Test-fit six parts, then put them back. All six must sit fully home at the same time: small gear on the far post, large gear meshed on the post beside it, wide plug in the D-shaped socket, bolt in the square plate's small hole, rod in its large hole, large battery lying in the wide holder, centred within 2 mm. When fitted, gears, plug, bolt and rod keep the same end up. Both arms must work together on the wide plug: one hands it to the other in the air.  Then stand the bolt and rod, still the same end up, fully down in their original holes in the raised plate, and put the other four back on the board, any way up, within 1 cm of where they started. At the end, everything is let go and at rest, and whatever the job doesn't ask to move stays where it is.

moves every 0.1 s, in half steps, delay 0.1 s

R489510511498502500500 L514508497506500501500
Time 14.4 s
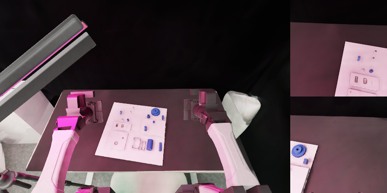C550 R558669361498568574600500503075 L432664356501565576600498501074

R476520520496502502500 L530516497512502499500
R459536536492504501500 L549530490520502500500
R449552550488508503500 L559550487520502500500
R453558552486510503500 L555554491520498500500
R455560552486512503500 L550550499524494498500
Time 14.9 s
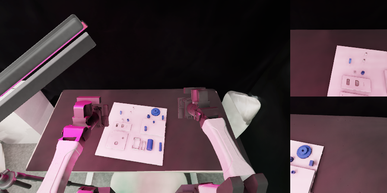C550 R551673366495570571600502505074 L441666354505556582600499494074

R457556554488514503500 L550544500528492499500
R451556558488514503500 L552542501530492497500
R466542541490512501500 L530528505524490498500
R466546539490514501500 L528528505524488496500
R464548541490514501500 L534530503526490496500
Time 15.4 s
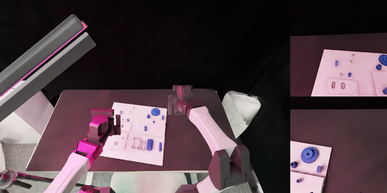C550 R541682375496575566600504501074 L454674352508541591600499491074

R453558550486514501500 L549544494528492497500
R465554535488510499500 L533536495520492498500
R465558533486510499483 L530532499522490498484
R465558531486512499483 L534530501526490496484
R460560539484512501493 L541544496526492498495
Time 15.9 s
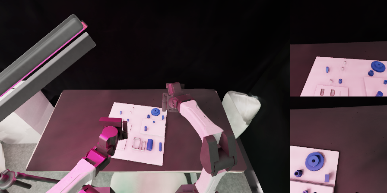C550 R532688385497577563600506498051 L465678351511525596599499489051

R468560521482510498506 L529548495518492502508
R479562508480508496484 L516538497516490501485
R488560501480508494486 L514524501518490500487
R490560499480508494500 L516528497516492501500
R490560495480508494500 L511536493512494505500
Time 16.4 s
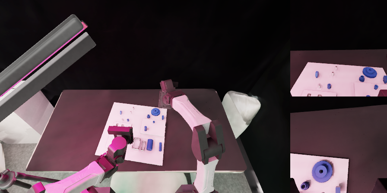C550 R526693391497579561600508495044 L474683350512514598599498488048

R493558491480506494500 L503532494509494507500
R497552488482506494500 L497528494507494507500
R501550486483504492500 L495528493505494507493
R501550484483504492500 L497532492503494508493
R501554484483504492500 L497538490501496510500
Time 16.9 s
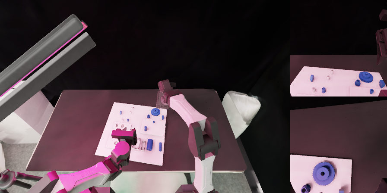C550 R525697393497581558599508494044 L477683350511506599599497489036

R502556482483504492500 L499540490501496510500
R504554482483504492500 L493540489499496510500
R504548482485504493500 L489536491497496510500
R506542482485504493500 L485532491497496510500
R506540482487504493500 L483534490495496512500
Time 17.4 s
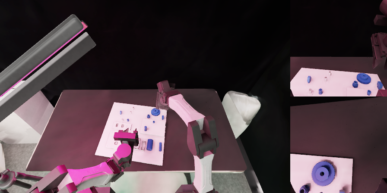C550 R524699392498582557599507493044 L479684350512502599599496488039

R506538482487504493500 L483538490493496513500
R506540482487504493500 L483542488493496513500
R504536482487502493500 L487536491493496511500
R503524486490502495500 L493522493495498508500
R503508492 L496506498
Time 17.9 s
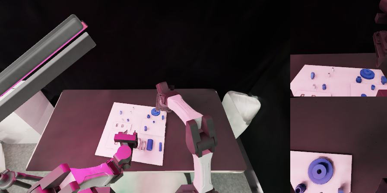C550 R525704390501586551600504492044 L477688349510506599600501490039

hold
R502494504
R500494504
R500494504
R500496504
R500496504
R500496502
R500496502
R500496502
R500496502
R503512506
R507526509498502500500
R505526509
R503538506
R503544506494500499500
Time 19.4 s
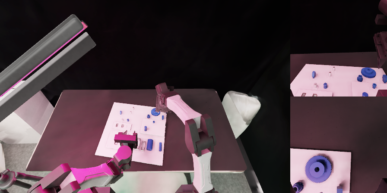C550 R525706390502586550600503491044 L477689349510506599600501490039

R503540506
R504542502494500497500
R504538502494500499500
R504534502
R504530502496500500500
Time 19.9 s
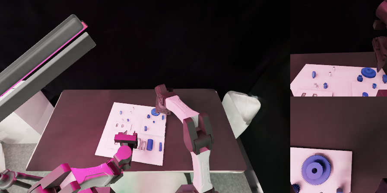C550 R525710390502588548600502491044 L477689349510506599600501490039

R504530502
R506532503496500500500
R506534501494500499500
R506534501494500499500
R504530500
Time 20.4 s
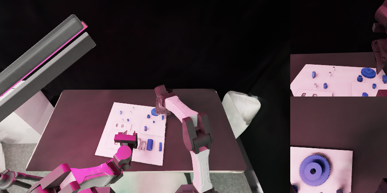C550 R525713390503588547600501491044 L477688349510506599600501490039

R504522502
R504518502
R504518502
R504518502
R504516502
R504512502
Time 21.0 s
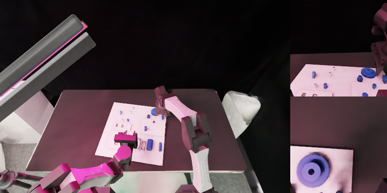C550 R525715390503589546600501491044 L477688349510506599600501490039

R504506500
R502504498
R500504496
R498504496
R499504494
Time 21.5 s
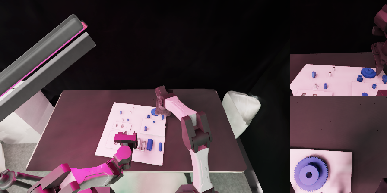C550 R526715391503589546600501490044 L477688349510506599600501490039

R501504494
R501504494
R501504494
R500502496
hold
hold
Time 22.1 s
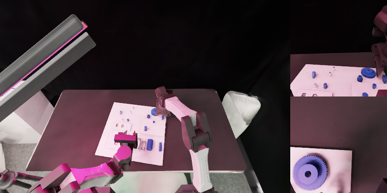C550 R526716390504589545600501490044 L477688349510506599600501490039

hold
R500498500500500498460
R500498500500500498460
R500498500500500498471
R498498500500500500491
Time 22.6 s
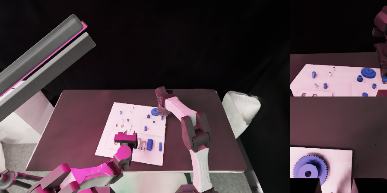C550 R526716390503589545600501491009 L477688349510506599600501490039

R498498500500500500491
R498498500500500500491
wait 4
R498484502504500500491
R498470504506500503491
R497454506510500503491
R497436508514500505491
R495418510518500506491
R495400510523500508491
R495376510529500509491
R493362507531500511491
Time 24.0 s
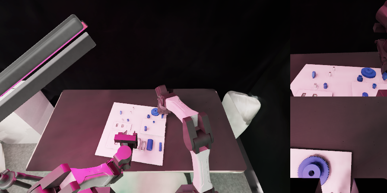C550 R525708391502586551600504491009 L477689349510506599600501490039

R473370492529498509491
R450386477524498506491
R429422465516498501491
R416452456508500499491
R418466456504504498491
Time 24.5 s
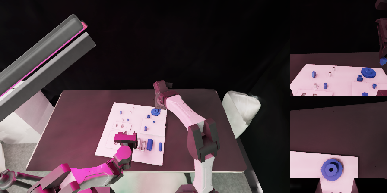C550 R515694388496580559600507497009 L477689349510506599600501490039

R427468461502508498491
R433470468504512496491
R435482468503512494491
R433498464499512492491
R433508462495510491491
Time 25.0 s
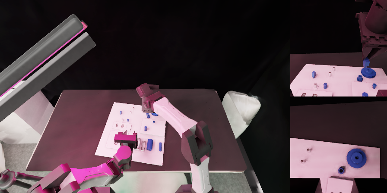C550 R497690380496580560600507499009 L477689349510506599600501490039

R441506465495510491491
R464500475499512494491
R474496480499512494491
R479496484501512494491
R477496488500510496491
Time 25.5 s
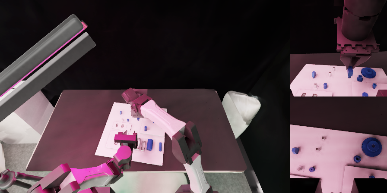C550 R487691374499582557600503498009 L477689349510506599600501490039

R477498484500508496491
R479498486500506496491
R487496491502506496491
R488494495502506496491
R490494495502508496491
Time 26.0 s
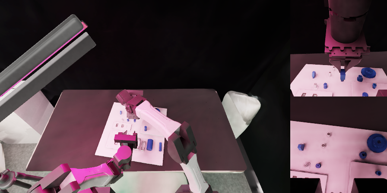C550 R482692371500583556600502498009 L477689349510506599600501490039

R486494495504506496491
R485496493502506496491
R489496493502506496491
R494496497502506498491
R502496500504506498491
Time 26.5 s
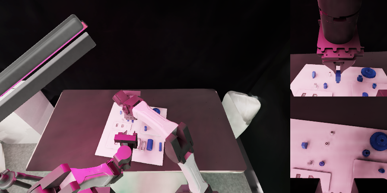C550 R479692370500583556600501497009 L477689349510506599600501490039

R504494502504506498491
R504494502504506498491
R502494502504506498491
R502496502504504498491
R500496500
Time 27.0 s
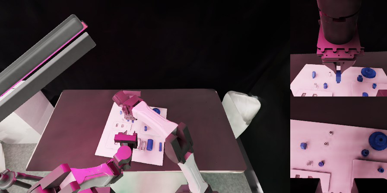C550 R480692371502582557600501495009 L477689349510506599600501490039

R498496500
hold
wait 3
L500502518
L501504534
L506504549
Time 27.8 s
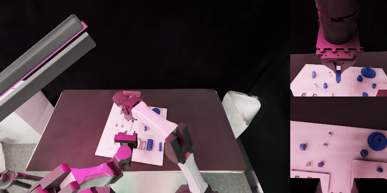C550 R480692371503582558600500495009 L477689349510506599600502490039

L511498561
L520482564507504493500
L523474560511504491500
L522472550511504491500
L520472542511504491500
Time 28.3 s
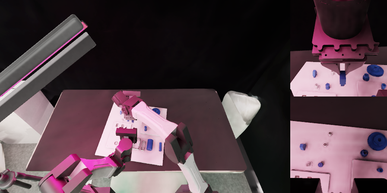C550 R480692371503582558600500495009 L476694357508511599600504491039

L519472540511504493500
L515472533511502493500
L515474533511502493500
L513474533510500495500
L511474535510500495500
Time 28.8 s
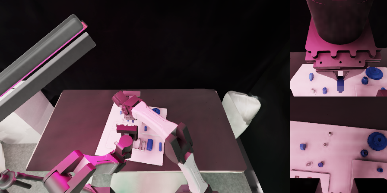C550 R480692371503582558600500495009 L477694361510511599599503490039

L511474535510500495500
L511474535510500495500
L511474533510500495500
L511474529510500495500
L510474525510500495500
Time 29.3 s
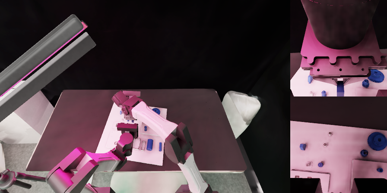C550 R480692371503582558600500495009 L477694363510511599599502490039

L510476523510500495500
L508476521510500495500
L508476521510500495500
L507478517508500497500
L505482510506500499500
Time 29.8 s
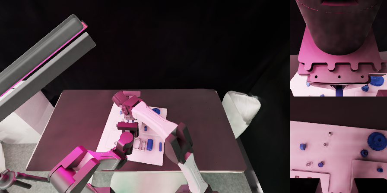C550 R480692371503582558600500495009 L478692365510508599599501490039

L504492504
hold
L500506500
L500504500
hold
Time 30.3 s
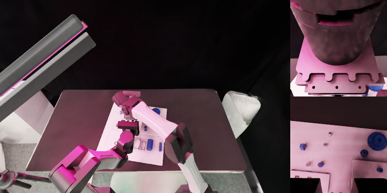C550 R480692371503582558600500495009 L478690366510506599599501490039

hold
hold
L500502500500500500460
L498502498500500500460
L498502498500500500475
L498502498500500500491
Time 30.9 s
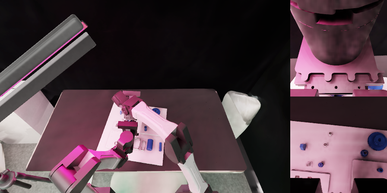C550 R480692371503582558600500495009 L478690366510506599599501489009

L498502498500500500491
L498502498500500500491
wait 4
R500500500500500500529
R500500500500500500529
R500498500500500500526
L500504498
L498506498
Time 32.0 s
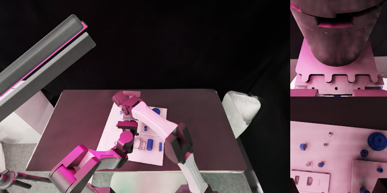C550 R480691371503582558600500495039 L478690366510505599599500490009

L498506498
L498506498
R505488509504502502500 L498504498
R510476519510502503500
R516460526518502506500
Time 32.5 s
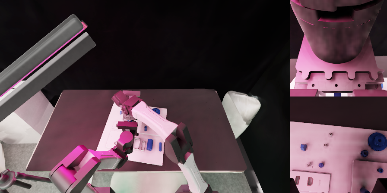C550 R480691371502582558600501495039 L478690366510505599599501490009

R517446530523500508500
R545450516520488506500 L493498489
R572464504514476501500 L488496477
R591484492506466497500 L476494480
R588496486502460496500 L467484487502502496491
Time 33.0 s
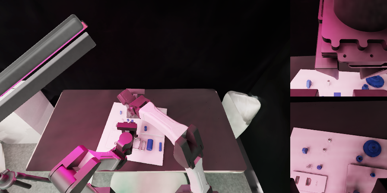C550 R487684370496578563600503502039 L477692364510507599599502490009

R557502489502464498500 L472482497
R533512489504462500500 L460494517502506498491
R519520488508460503500 L457504534502512498491
R517524487506464501500 L456504538504514496491
R513526491510462503500 L462520539502518498491
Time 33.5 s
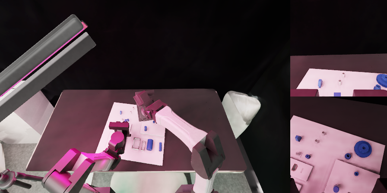C550 R499686365484578561597501524039 L464693368508507599600500492009

R502524498516462505500 L475534536500522500491
R500522498516466505500 L488528527500520500491
R494526497518464506500 L499530516496516500491
R492526499517464508500 L513522509496514500491
R494522499515470507500 L515518507496512500491
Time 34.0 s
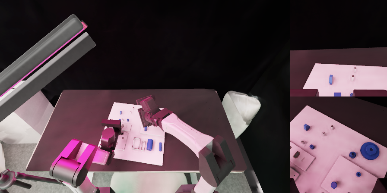C550 R499691363470574561590501544039 L458702372515513598599500485009

R496524502514474505500 L514518505496508502491
R495522506512478505500 L507510507
R498526502510480503500 L505508507498502502491
R502524502508484503500 L503506506
R502524500504488500500 L503504506
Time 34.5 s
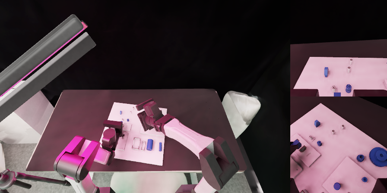C550 R498696362460570559583500556039 L459707371517517597598500482009

R504522500502494500500 L503508506498502502491
R504524500498496498500 L503508506
R508532499 L503506506498502500491
R508534497494498497500 L503506506
R508534497 L503500508
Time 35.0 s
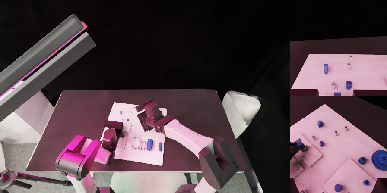C550 R497696363458569559582500558039 L459709371518519597598500482009

R510534497494500495500 L503498508
R510534497 L503496508
R510534497496500496500 L501496508
R510534497 L501496508
R508528497 L501496508
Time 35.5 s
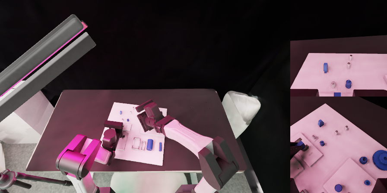C550 R498697362458570558581500558039 L459709371518519596598500482009

R504514500 L503496508
L503494508
R498494504 L503494506
L502496502
hold
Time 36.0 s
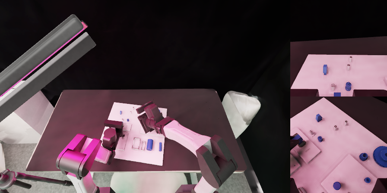C550 R498700362459571557581499558039 L460709372518519597598500481009

hold
L502498500500500498491
L502496502501498494491
L502498500
L502500500
L502504500
L502504500498500498491
L502504500
L502502500
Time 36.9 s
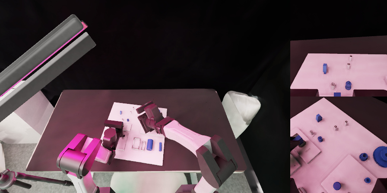C550 R498700362459571557581500558039 L460710372518519596598500482009

L502504498
L500506498
L500506498498500498491
L500506498
L500506498
L500506498
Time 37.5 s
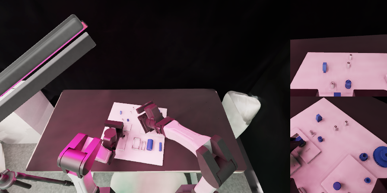C550 R498700362459571557581500558039 L460711372518521596598500481009

L500506498498498498491
L500504498
L500504498
L500506498
L500508498498500498491
L500508498
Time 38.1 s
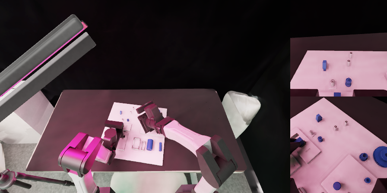C550 R498700362459571557581500558039 L460712372518521596598500481009

L500508498
L500510500
L500510498
L500512498
L500512498
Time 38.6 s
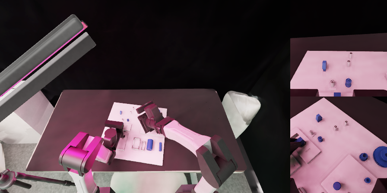C550 R498700362459571557581500558039 L460712372518521596598500481009

L500510498
L500508498500498496491
L500508498
L500506498
hold
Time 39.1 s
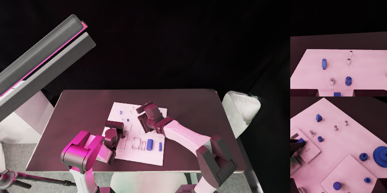C550 R498700362459571557581500558039 L460714372518522596598499481009

hold
hold
R493506507 L500500498502500500519
R486512517504500502500 L500500498500500500519
R484522523 L500480498506500499518
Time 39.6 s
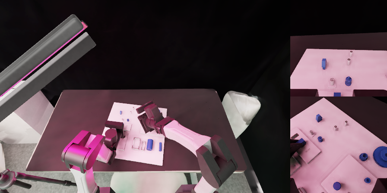C550 R498700363459571558581500558039 L460713372518521596598498482030

R479534528506500505500 L500464500510500497500
R482538524502500502500 L500434502518500496500
R484536521500500500500 L499404508527500492500
R489528513 L499406508527500494500
R489526511500500500500 L490420503520510498500
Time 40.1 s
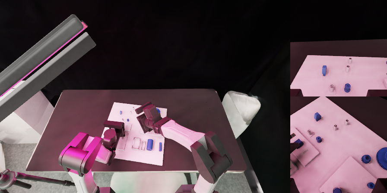C550 R497706364460572556581500558039 L460705373519511598598497482028

R491524511500500500500 L476442494512518503500
R491526511500500500500 L463460487501528510500
R491530509498500498500 L466478479492540517500
R491524509 L471502469484550525500
R491516509 L475522464477556528500
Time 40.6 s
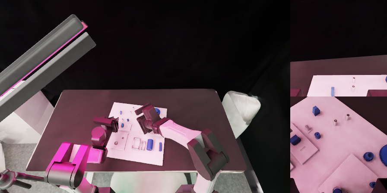C550 R497709364461574555581500558039 L450694373529505596596499471028

R491508511 L479528462475558528500
R491506511 L481518464478560526500
R491506511 L481510464480562524500
R491508511 L478506460482562522500
R493506509 L476508456480562522500
